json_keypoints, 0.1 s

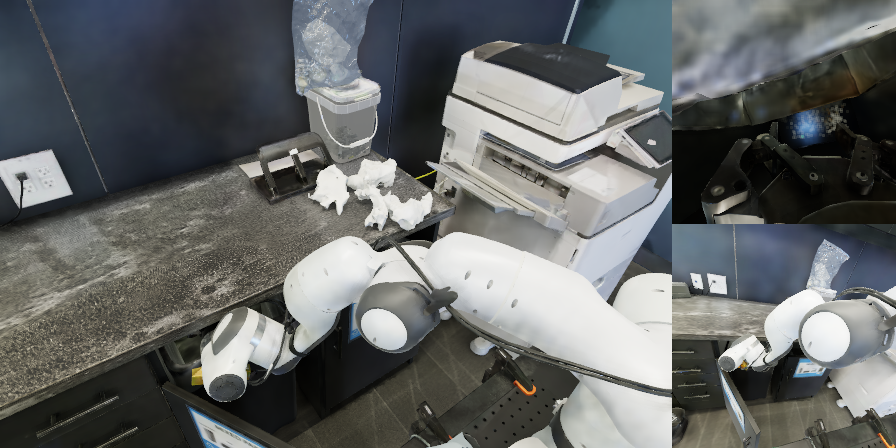R 744 393 -148, 89 -16 -42, 28 93 25, 76. Camera -33 499 737, 66 -42 -62, -53 -85 1
{"arm": {"points": [636.4, 412.3, -98.1, 730.2, 348.8, -160.1, 757.2, 437.3, -136.3]}}

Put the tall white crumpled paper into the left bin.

{"arm": {"points": [633.6, 409.9, -97.0, 726.9, 344.9, -158.9, 754.7, 434.7, -135.4]}}
